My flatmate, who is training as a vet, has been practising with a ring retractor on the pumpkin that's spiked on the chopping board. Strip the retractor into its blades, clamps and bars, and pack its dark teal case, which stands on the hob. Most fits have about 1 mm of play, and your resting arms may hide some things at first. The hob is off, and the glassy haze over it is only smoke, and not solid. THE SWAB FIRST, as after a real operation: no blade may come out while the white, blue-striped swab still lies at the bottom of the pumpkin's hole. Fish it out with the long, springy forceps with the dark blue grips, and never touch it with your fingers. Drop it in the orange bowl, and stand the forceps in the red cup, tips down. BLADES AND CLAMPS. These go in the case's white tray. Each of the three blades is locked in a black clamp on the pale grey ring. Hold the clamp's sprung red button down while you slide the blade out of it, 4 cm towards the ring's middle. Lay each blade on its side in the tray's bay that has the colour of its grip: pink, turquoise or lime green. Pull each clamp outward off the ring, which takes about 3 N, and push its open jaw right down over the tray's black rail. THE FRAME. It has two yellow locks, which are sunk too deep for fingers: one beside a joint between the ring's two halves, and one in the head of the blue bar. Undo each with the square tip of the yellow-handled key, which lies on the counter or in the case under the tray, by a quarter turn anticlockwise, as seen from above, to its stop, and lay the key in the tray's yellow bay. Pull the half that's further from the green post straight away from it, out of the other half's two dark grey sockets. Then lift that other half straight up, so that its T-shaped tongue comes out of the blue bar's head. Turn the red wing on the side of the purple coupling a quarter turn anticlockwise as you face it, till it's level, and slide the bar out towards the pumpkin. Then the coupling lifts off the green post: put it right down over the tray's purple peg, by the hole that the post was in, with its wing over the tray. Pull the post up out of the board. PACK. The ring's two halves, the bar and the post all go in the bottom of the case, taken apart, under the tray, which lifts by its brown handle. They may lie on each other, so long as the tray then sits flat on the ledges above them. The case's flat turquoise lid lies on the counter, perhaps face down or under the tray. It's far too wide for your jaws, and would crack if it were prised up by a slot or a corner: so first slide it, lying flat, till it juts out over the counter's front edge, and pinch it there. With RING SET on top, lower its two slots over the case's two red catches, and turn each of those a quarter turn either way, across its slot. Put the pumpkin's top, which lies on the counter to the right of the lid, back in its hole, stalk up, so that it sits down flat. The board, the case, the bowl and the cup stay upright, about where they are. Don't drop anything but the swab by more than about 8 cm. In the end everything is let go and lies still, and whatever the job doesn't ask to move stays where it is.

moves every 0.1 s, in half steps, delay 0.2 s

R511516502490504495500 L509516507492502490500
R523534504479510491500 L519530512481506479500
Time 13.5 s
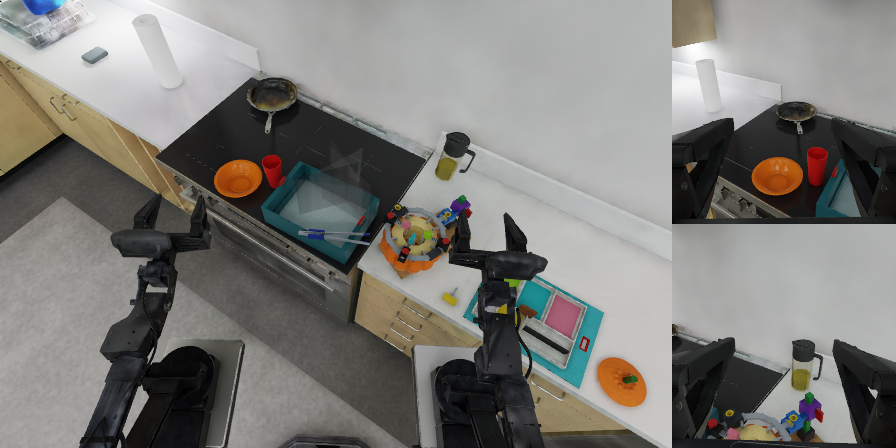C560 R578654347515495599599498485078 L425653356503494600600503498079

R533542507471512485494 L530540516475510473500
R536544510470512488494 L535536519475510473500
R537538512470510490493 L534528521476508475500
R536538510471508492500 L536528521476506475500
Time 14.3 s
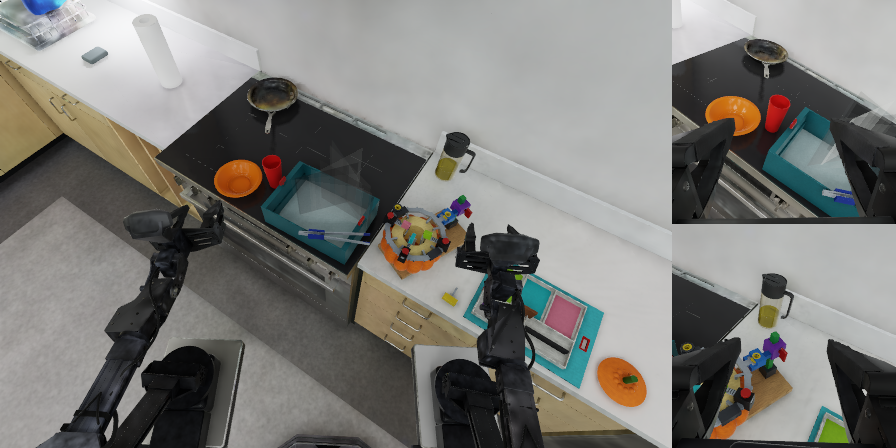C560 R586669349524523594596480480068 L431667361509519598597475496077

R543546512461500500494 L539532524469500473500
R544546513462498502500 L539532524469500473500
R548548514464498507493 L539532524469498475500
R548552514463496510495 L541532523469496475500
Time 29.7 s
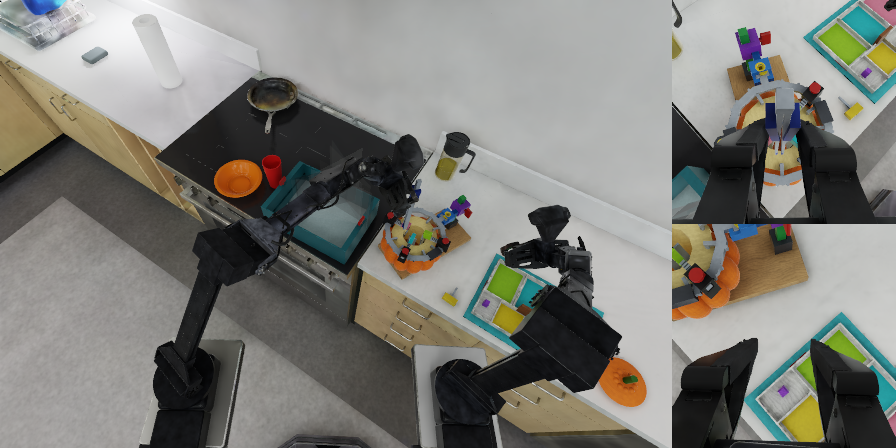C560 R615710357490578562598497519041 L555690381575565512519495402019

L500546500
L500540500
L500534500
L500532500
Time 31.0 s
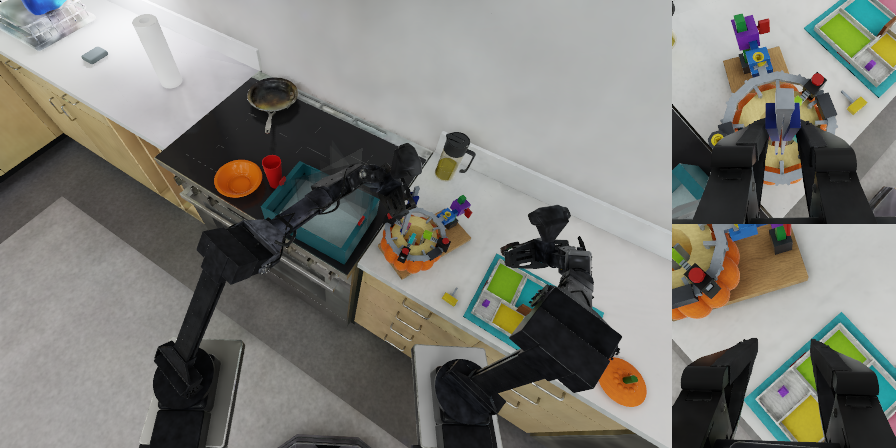C560 R615710357490578562598497519041 L555697381574566511519495402019

L501512497
L502522499
L502522499
L503520497499500503508
L504516499
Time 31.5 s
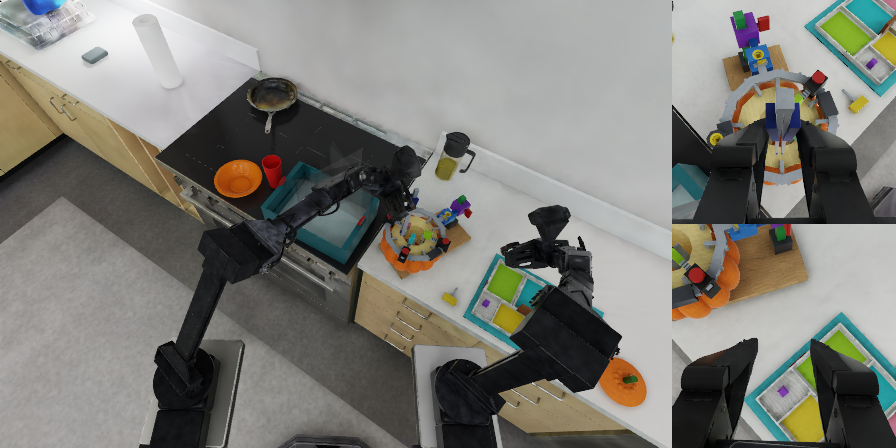C560 R615710357490578562598497519041 L555699381574566511519495402019

L504516499
L502508499
L502508499
L502512499
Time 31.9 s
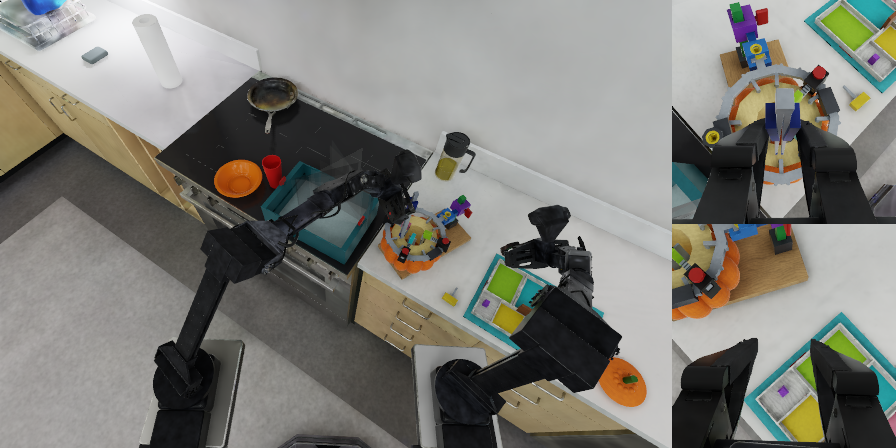C560 R615710357490578562598497519041 L555703381573567510519495402019

L502508499500502500514
L501504497
L502502499500500500493
L502500499500500500487
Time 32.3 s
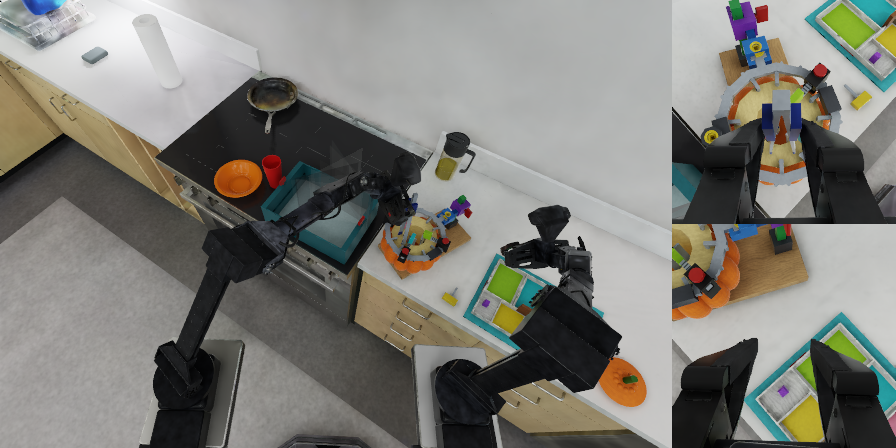C560 R615710357490578562598497519041 L556704381574567510519495402029

L502500499500500500492
hold
hold
hold
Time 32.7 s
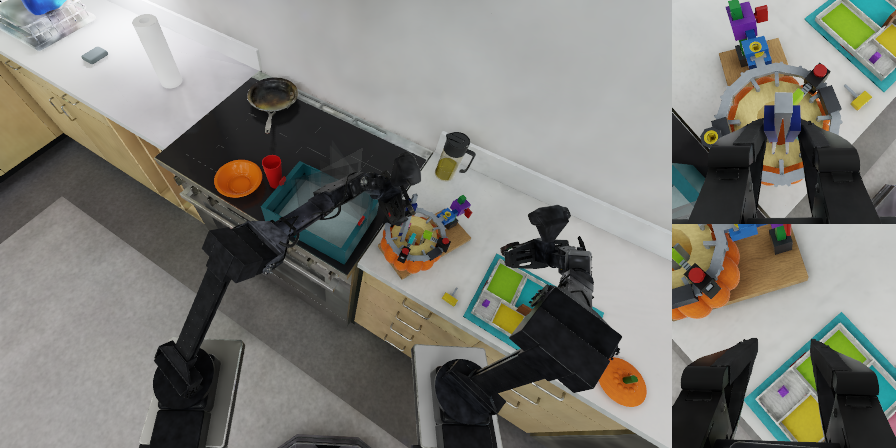C560 R615710357490578562598497519041 L556705381574567510519495402022

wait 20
L500500500500500500504
hold
hold
hold
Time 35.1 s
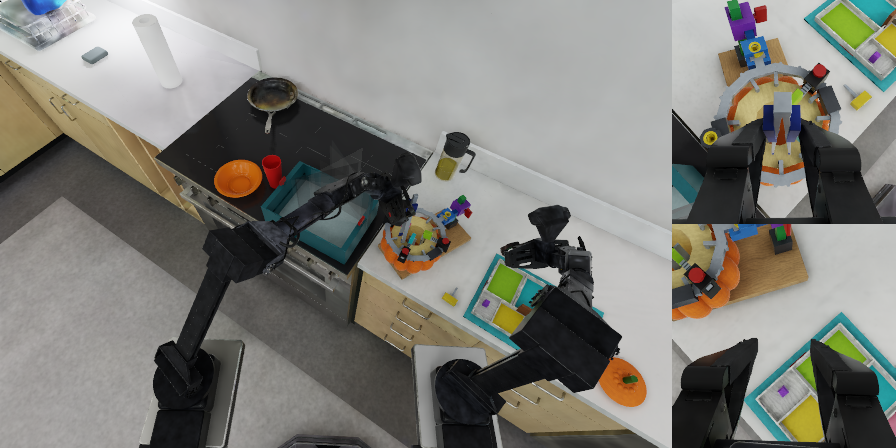C560 R615710357490578562598497519041 L556705381573567510518495402024

L499494503
L499494503
L499496503
L499496503
L499496503
L500496500
L500496500
L500496500
hold
hold
hold
L500496500
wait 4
L500486500
L500474500
L500446500
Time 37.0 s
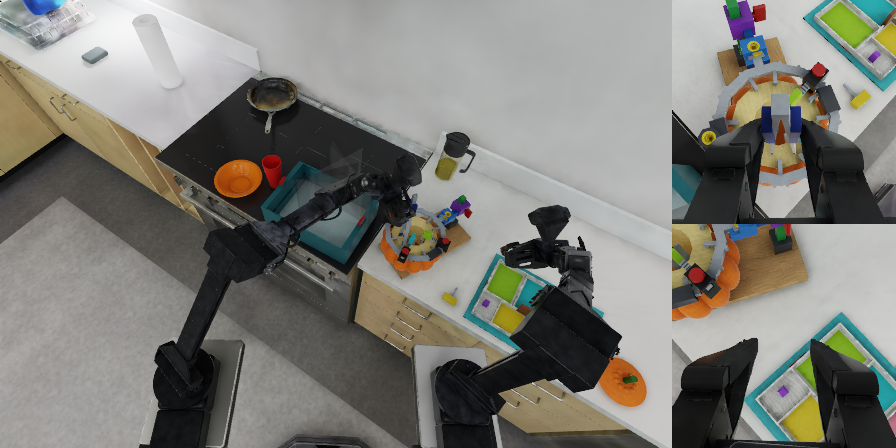C560 R615710357490578562598497519041 L556705380573567510518495402025

L505420502504500500500
L517412506507500502500
L528416511509500501500
L534448506506500500500
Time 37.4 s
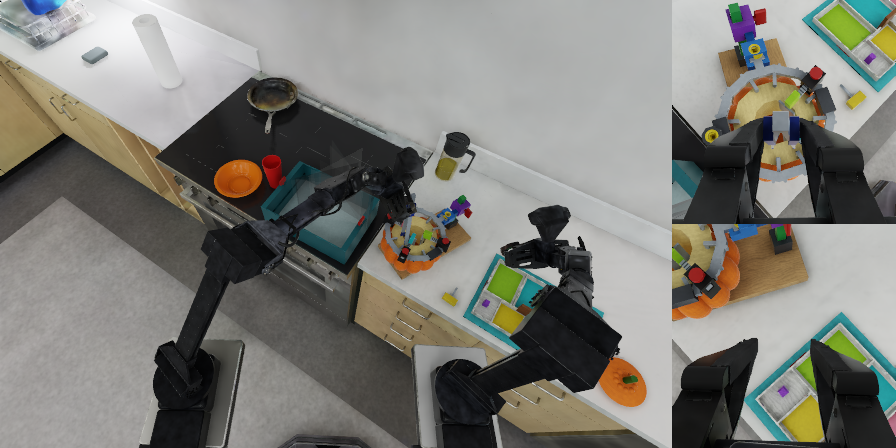C560 R615710357490578562598497519041 L556698381572568510519494402025

L534488504
L528512506
L524516508
L524516506
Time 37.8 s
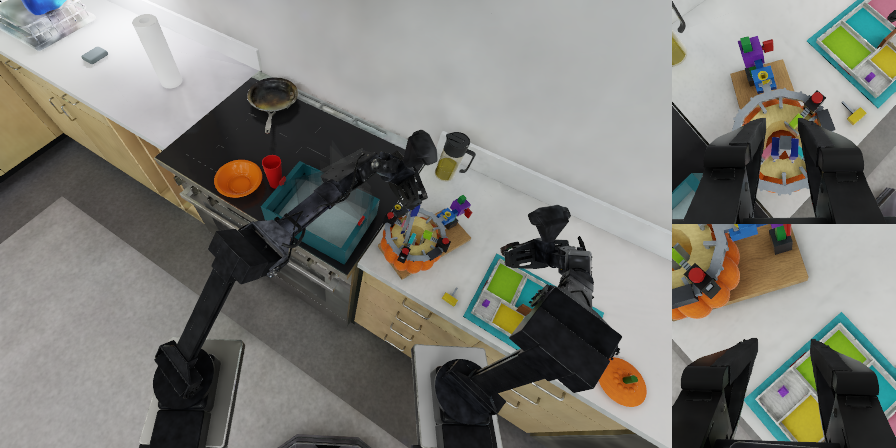C560 R615710357490578562598497519041 L560688382573567513520497402025

L522516502
L517514500
L515512501
L515514501
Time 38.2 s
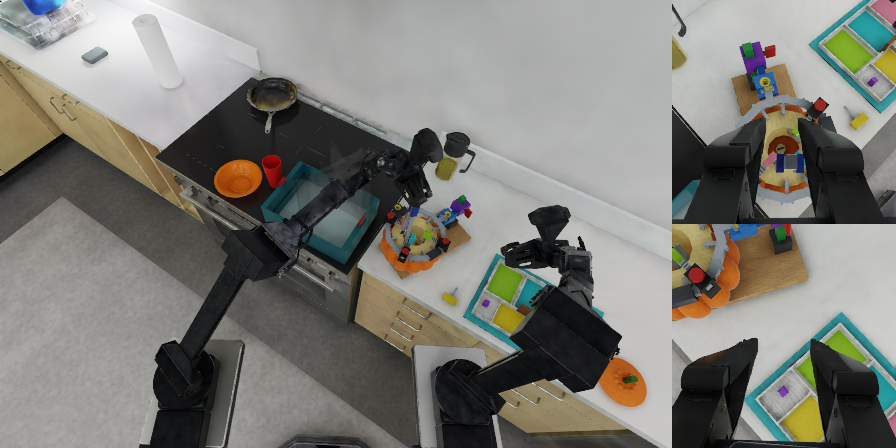C560 R615710357490578562598497519041 L563688384573568513520497402025

L515514501
L515514501
L516514498
L513514499
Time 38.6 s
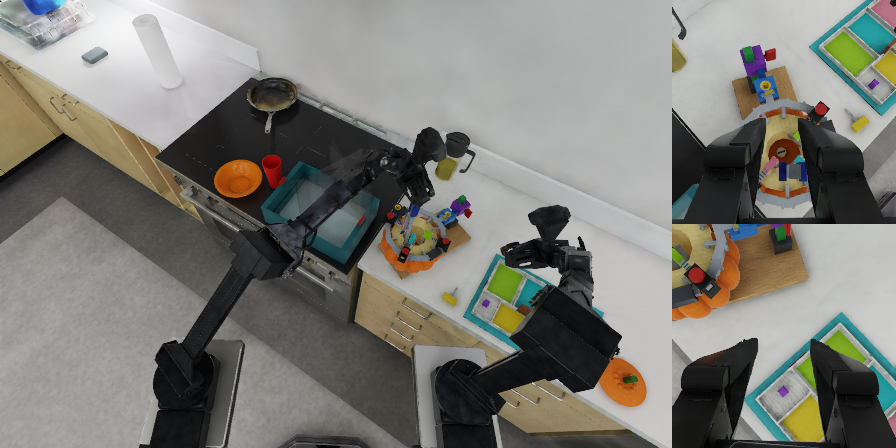C560 R615710357490578562598497519041 L565688385573568513520497402025

L510514498
L506514500
L506514498
L505512496
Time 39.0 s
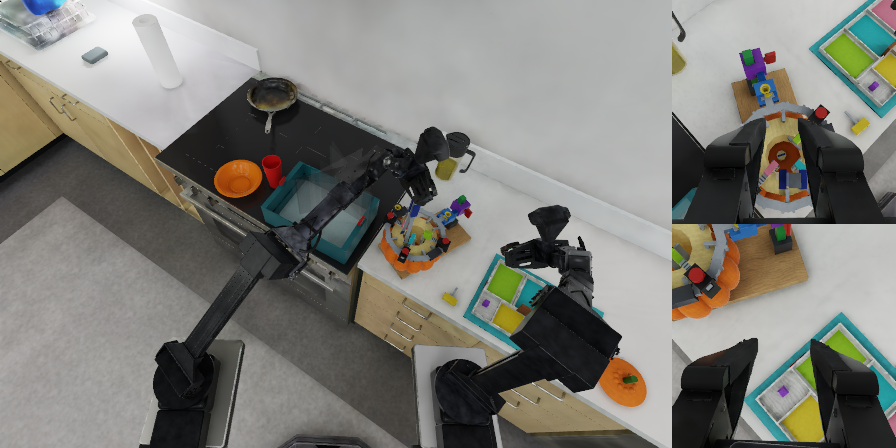C560 R615710357490578562598497519041 L567688385573568513520497402025

L505512496
L505514496
L503512497
L502508499
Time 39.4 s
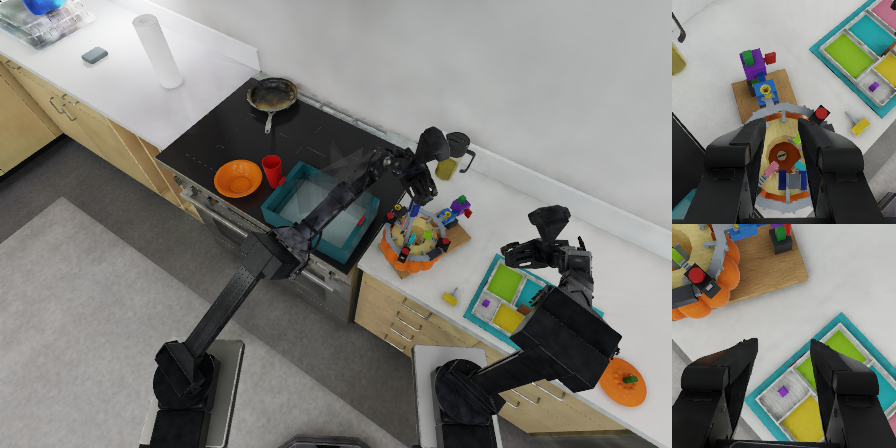C560 R615710357490578562598497519041 L567688385573568513519498402025

L502506499
hold
hold
L500496500
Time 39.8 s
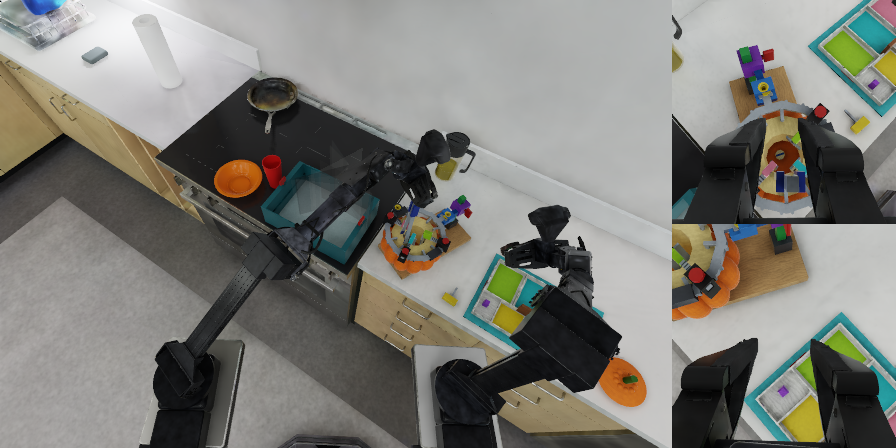C560 R615710357490578562598497519041 L567690385572568512519497402025

L500496500
L500496500
L500498500500500500519
L500498500500500500519
L500500500500500500511
hold
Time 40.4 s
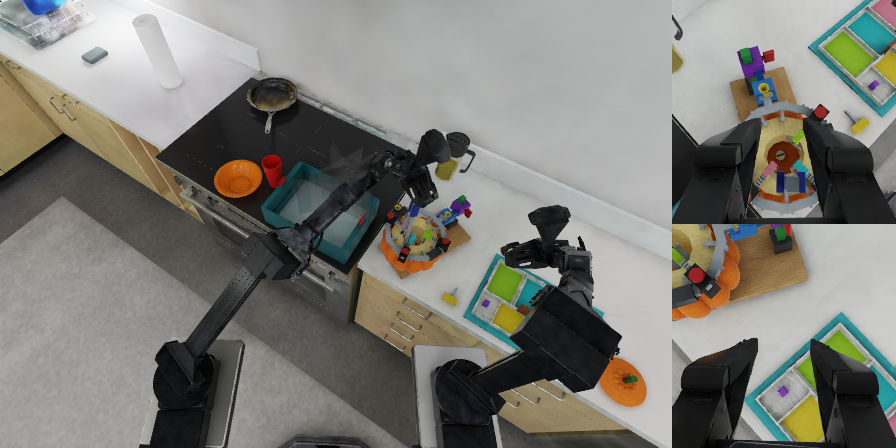C560 R615710357490578562598497519041 L567690385572568512519497402038

hold
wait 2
L497502499
L495504498
L495494498
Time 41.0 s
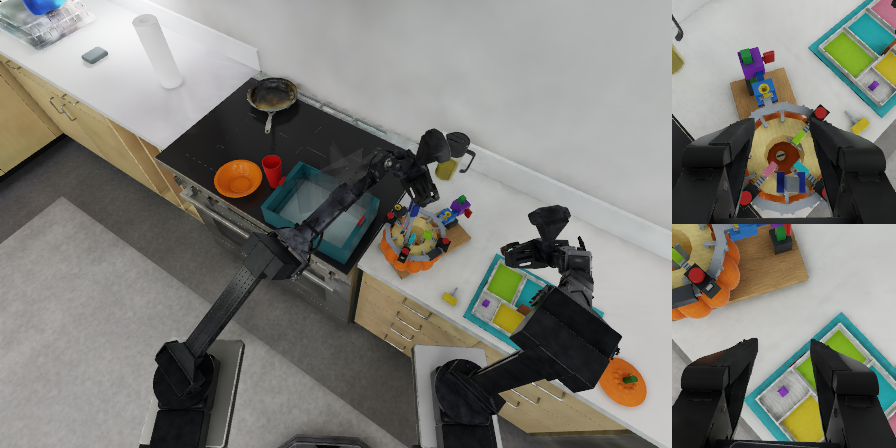C560 R615710357490578562598497519041 L567689385572568512519497402044

L493476498
L490474497505502496500
L488476496
L484478497
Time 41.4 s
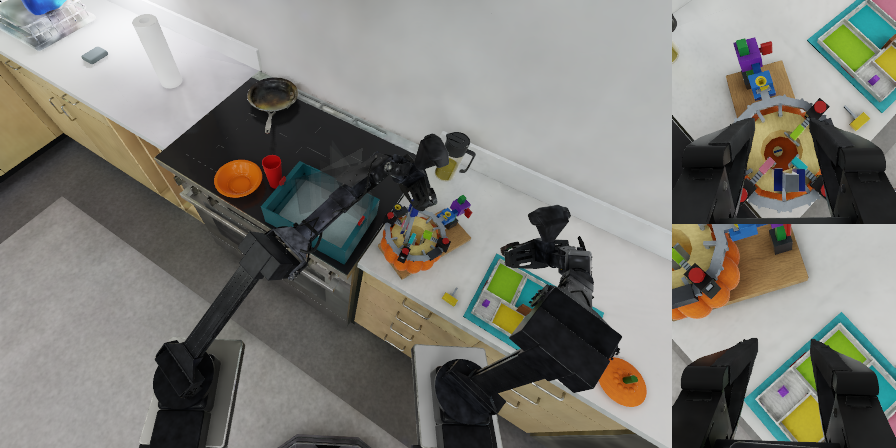C560 R615710357490578562598497519041 L567693384571569511520496402044

L482480498
L482482498
L478480500502500495500
L468488495502500495500
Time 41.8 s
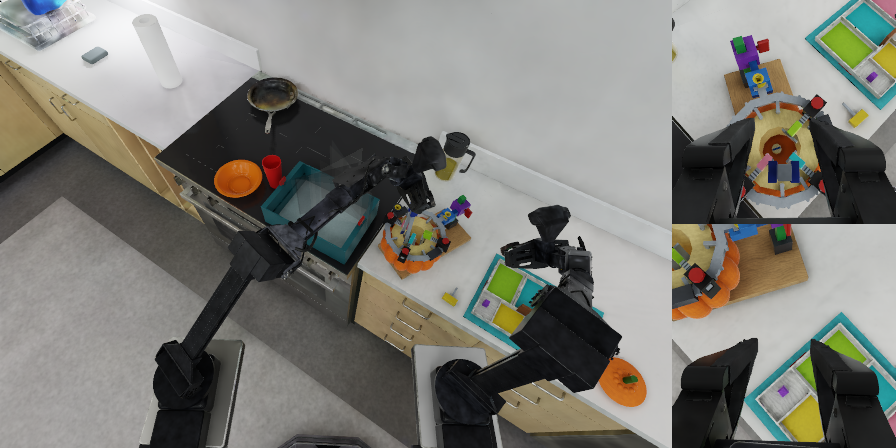C560 R615710357490578562598497519041 L565694382572569511518497402044

L456496496502500495500
L459510499502498495500
L471518502502498495500
L480524503
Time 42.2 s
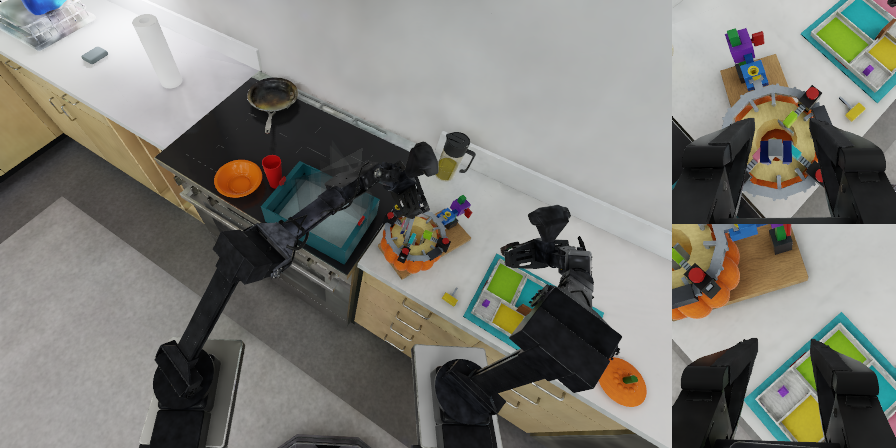C560 R615710357490578562598497519041 L561696380573568511517497401044

L486508503
L489502504
L489502506
L490502508
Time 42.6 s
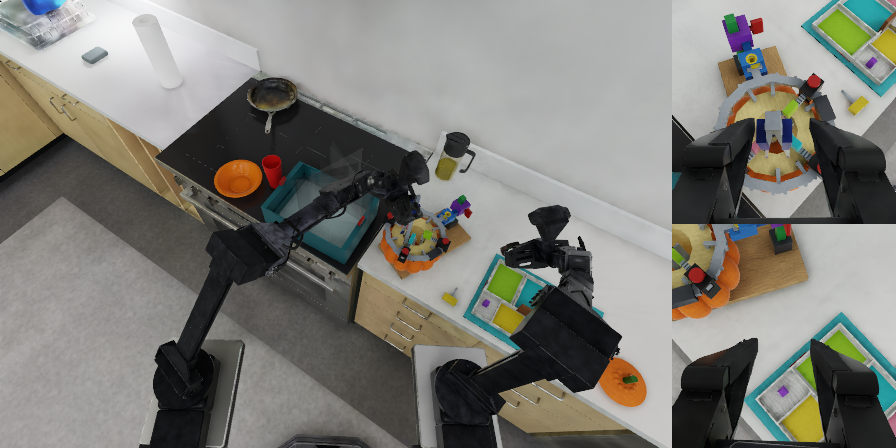C560 R615710357490578562598497519041 L559701379573567511517497402044

L490502508
L490504508
L490508508
L490510508
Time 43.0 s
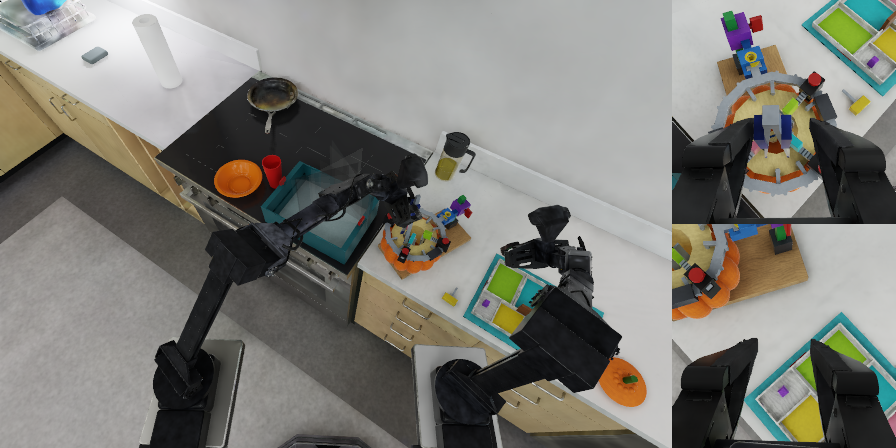C560 R615710357490578562598497519041 L559703379574567511517498401044

L490506508
L490506508
L490504508
L490504508
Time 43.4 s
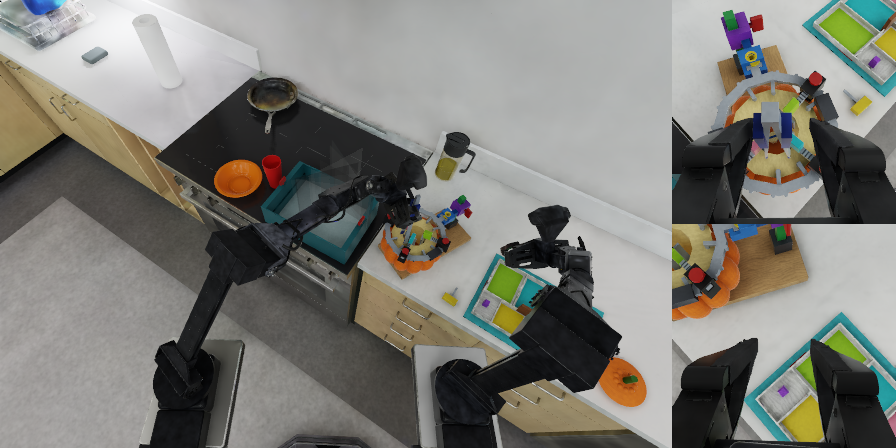C560 R615710357490578562598497519041 L559704379574566511517498402044

L490502508
L490502508
L492502507
L495500504
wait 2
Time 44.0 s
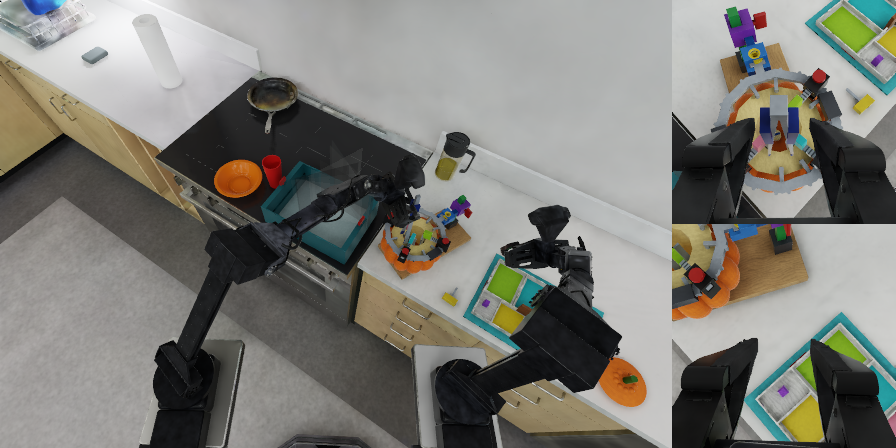C560 R615710357490578562598497519041 L558705380574566512518498402044

hold
hold
L499498498500500500478
L499498498500500500478
L500496500500500500488
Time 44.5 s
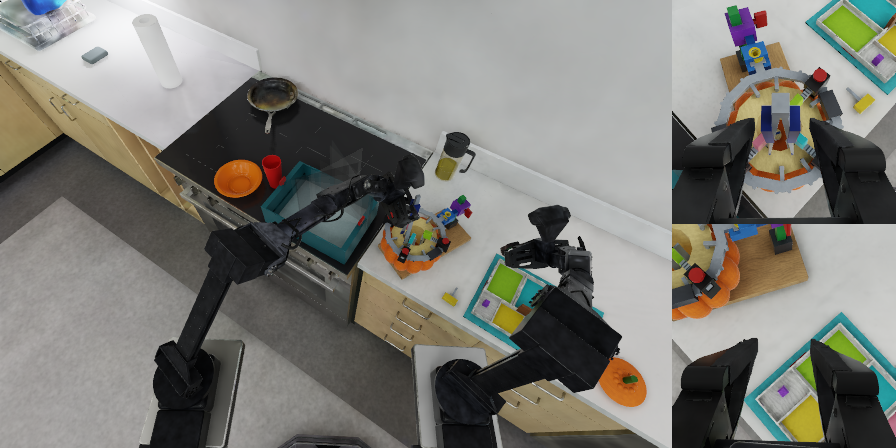C560 R615710357490578562598497519041 L558705380574566512518498402044

L502494499
L502496499
L502496499
L502496499
L501496502
L502496499
L501496502
hold
hold
L502494499
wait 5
L501486502
L501474502
L500454500
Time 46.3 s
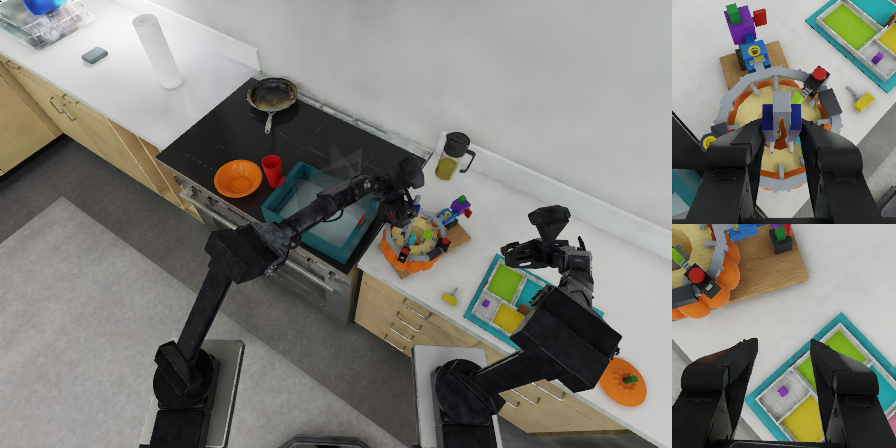C560 R615710357490578562598497519041 L557705380574567512518498402024

L502436499
L508428505
L516428509
L521460509499500503500
